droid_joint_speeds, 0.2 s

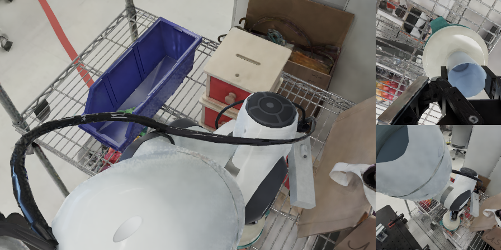R joints -28 33 19 -114 -18 145 -118, 596 -102 114, -1 0 -100, -86 -51 1, 49. Camera 281 -184 907, 44 30 -85, 57 -82 0

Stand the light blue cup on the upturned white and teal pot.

[0.00, 0.00, 0.00, 0.00, 0.00, 0.00, 0.00, 0.91]
